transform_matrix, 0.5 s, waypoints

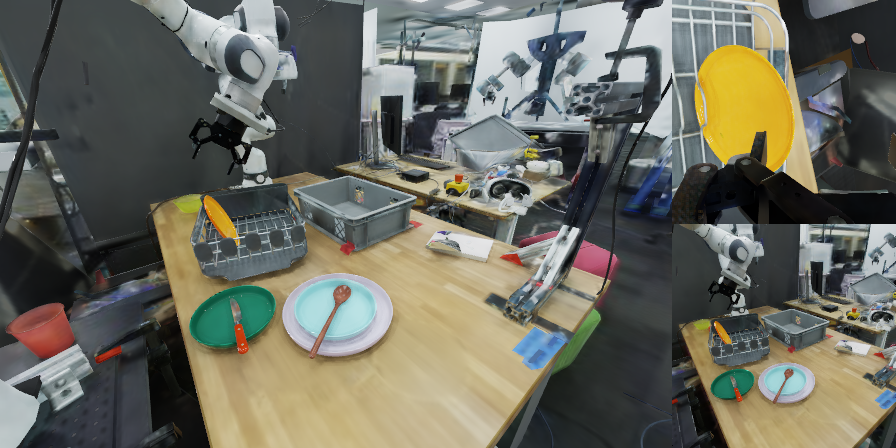R 433 353 292, -56 12 -82, -79 22 57, 87. Camera 293 -439 447, 51 75 -43, 81 -58 -5
matrix: -0.249 -0.790 -0.561 0.433 -0.968 0.223 0.116 0.353 0.034 0.572 -0.820 0.292; gripper: 0.087

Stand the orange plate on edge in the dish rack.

matrix: -0.263 -0.780 -0.567 0.425 -0.965 0.222 0.142 0.352 0.015 0.585 -0.811 0.295
